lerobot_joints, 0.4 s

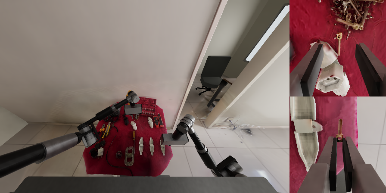R joints 122 -83 -122 -114 25 130 43, 377 -181 62, 11 0 -99, 1 -100 0, 5. L joints -133 -97 146 -72 -32 102 -64, 623 103 53, 0 0 -100, 12 -99 0, 29. Torso joints 555. Base. Camera 139 1 718, 77 0 -63, 0 -100 0
{"right_j1.pos": 122.2, "right_j2.pos": -82.7, "right_j3.pos": -121.6, "right_j4.pos": -113.6, "right_j5.pos": 25.3, "right_j6.pos": 129.9, "right_j7.pos": 43.1, "right_grip.pos": 6, "left_j1.pos": -133.3, "left_j2.pos": -97.2, "left_j3.pos": 145.9, "left_j4.pos": -71.8, "left_j5.pos": -32.0, "left_j6.pos": 102.3, "left_j7.pos": -64.0, "left_grip.pos": 35, "t1.pos": 554.7, "forward.pos": 0.0, "left.pos": 0.0, "turn_left.pos": 0.0}

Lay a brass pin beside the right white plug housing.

{"right_j1.pos": 120.6, "right_j2.pos": -81.7, "right_j3.pos": -122.7, "right_j4.pos": -113.0, "right_j5.pos": 24.7, "right_j6.pos": 127.0, "right_j7.pos": 43.1, "right_grip.pos": 0, "left_j1.pos": -132.8, "left_j2.pos": -97.2, "left_j3.pos": 145.9, "left_j4.pos": -70.4, "left_j5.pos": -31.6, "left_j6.pos": 100.8, "left_j7.pos": -62.8, "left_grip.pos": 15, "t1.pos": 554.7, "forward.pos": 0.0, "left.pos": 0.0, "turn_left.pos": 0.0}
